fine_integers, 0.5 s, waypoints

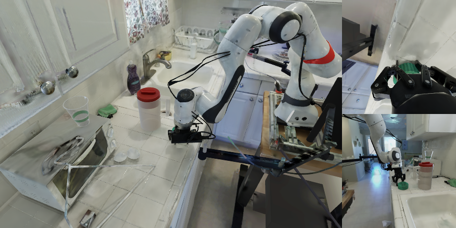R 514 332 9, 8 -19 -98, 93 37 0, 62. Camera 321 1041 780, 26 -74 -62, -94 -33 0
51417,33231,906,16567,24557,-1699,6179

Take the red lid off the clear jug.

53051,25650,1359,14578,24817,-2164,6177
